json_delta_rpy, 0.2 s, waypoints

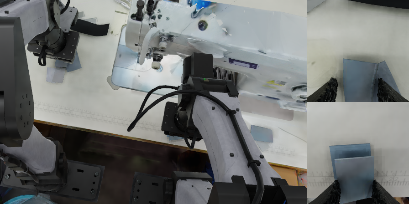R 156 -122 22, -3 -1 -100, -2 -100 1, 35. L 292 198 16, 15 0 -99, -1 -100 0, 45. Camera -3 -2 708, 30 -7 -95, 17 -98 12

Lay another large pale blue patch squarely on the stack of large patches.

{"right": {"position": {"x": 5.9, "y": 2.3, "z": -2.8}, "rotation": {"roll": 0.5, "pitch": -1.2, "yaw": -0.2}, "grip": 0.34}, "left": {"position": {"x": -4.6, "y": -1.4, "z": -2.8}, "rotation": {"roll": -0.2, "pitch": 1.0, "yaw": -0.1}}}
